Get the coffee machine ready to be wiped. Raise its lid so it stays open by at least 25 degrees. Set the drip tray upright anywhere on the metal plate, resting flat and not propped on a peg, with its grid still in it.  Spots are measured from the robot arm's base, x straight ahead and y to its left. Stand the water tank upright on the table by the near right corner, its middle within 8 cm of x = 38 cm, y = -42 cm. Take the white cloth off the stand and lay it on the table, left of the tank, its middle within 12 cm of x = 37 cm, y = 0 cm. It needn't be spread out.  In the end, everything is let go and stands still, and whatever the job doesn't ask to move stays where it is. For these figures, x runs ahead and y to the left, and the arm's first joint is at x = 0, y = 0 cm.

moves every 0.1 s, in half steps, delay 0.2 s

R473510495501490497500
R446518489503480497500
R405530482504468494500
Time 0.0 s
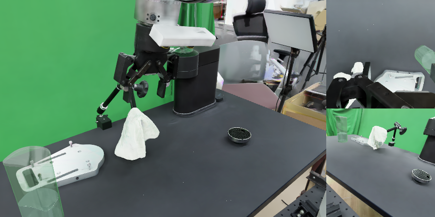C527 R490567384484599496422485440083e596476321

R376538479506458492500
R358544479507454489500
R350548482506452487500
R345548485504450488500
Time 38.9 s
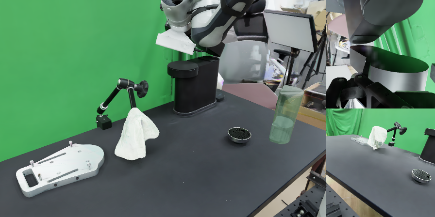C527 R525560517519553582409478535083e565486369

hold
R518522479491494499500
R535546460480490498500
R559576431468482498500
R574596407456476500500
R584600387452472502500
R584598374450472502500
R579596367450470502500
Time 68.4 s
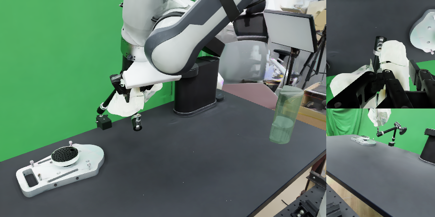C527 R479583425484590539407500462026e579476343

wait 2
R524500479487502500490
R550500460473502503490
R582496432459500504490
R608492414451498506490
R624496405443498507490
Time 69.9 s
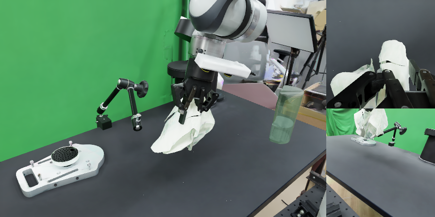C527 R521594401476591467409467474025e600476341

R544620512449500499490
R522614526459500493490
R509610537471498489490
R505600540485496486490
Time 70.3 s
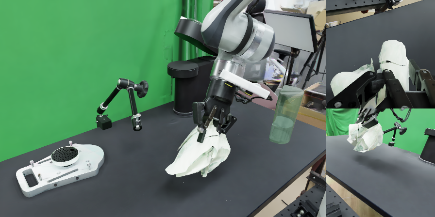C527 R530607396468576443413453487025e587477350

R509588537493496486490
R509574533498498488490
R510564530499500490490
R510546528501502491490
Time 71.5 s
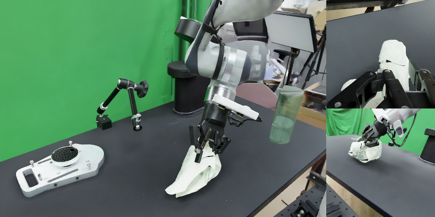C527 R529623399471572437411455489025e562485363

R508512506502500493490
R505510502502500493490
R504510501502500495490
R504510501502500495490
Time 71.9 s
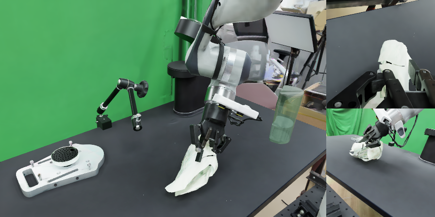C527 R530624401472572437411455489025e561486364

R504510501502500495490
R504510501502500495540
R504510501502500495540
R504510501502500495540
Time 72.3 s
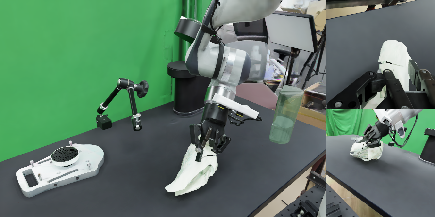C527 R530624401472572437411455489025e561486364

R503506501502500495531
R500500500501500497523
R497494499501500497515
R497494499502500499507
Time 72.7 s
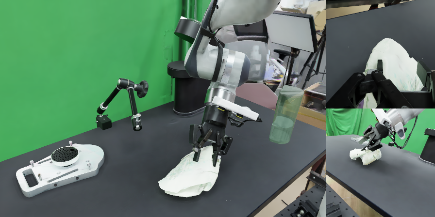C527 R531626401473573437410457489058e560486365

R499494498
R501494496
R501492496
R501492496
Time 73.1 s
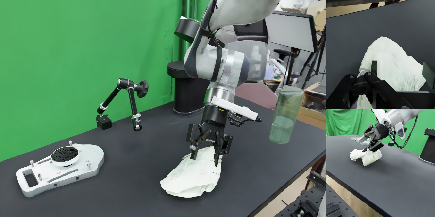C527 R530626401474573438410458489065e560486365

R501492496
R501494496
R502498495
R508480506
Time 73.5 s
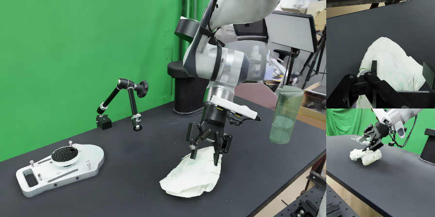C527 R530625401474574438410458488065e560486364

R514460516
R515436526498500501518
R513416532497502503518
R510394535497502503515
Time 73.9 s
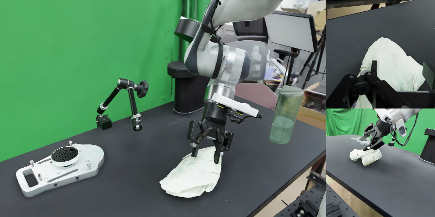C527 R532622403475575438410459487068e563484363

R510382535497502503506
R511372532
R510368530
R507402521
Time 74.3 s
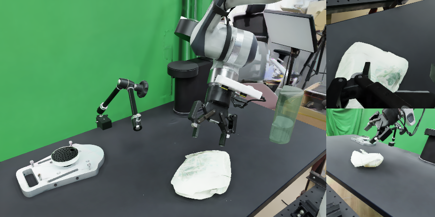C527 R533608407474575439410459488083e572481359

R505438513
R504472505
R504490501493498498500
R504496501493498498500
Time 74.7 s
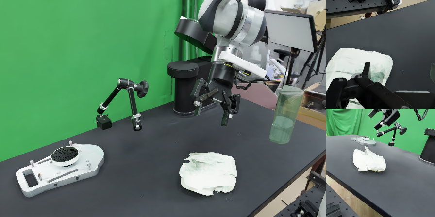C527 R534596410472575440410457489083e579478356

R504496501493498498500
R504498505
R503500508
R501502508
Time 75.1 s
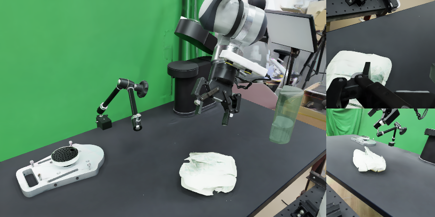C527 R534595409472573438410457489083e579478356

R498504505
R497502503
hold
R496500499
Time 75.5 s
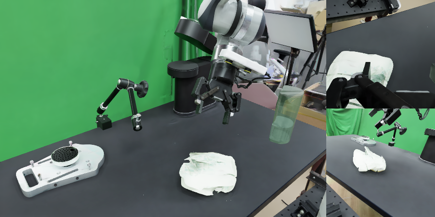C527 R535596410474573437410459490083e578478357

R495498498
R497498497
hold
hold
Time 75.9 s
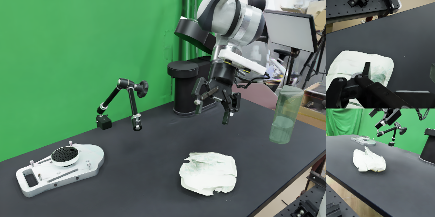C527 R535596410474573437410459489083e577479357

hold
hold
hold
hold
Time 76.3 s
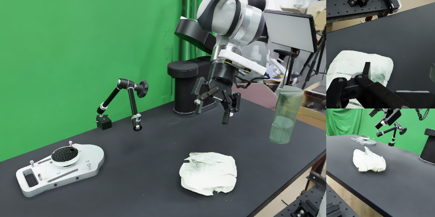C527 R535596410474573437410458489083e577479357

hold
hold
hold
hold
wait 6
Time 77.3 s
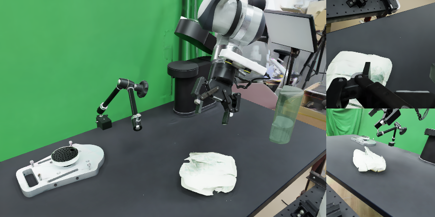C527 R534595410473573437410457489083e578478357

done
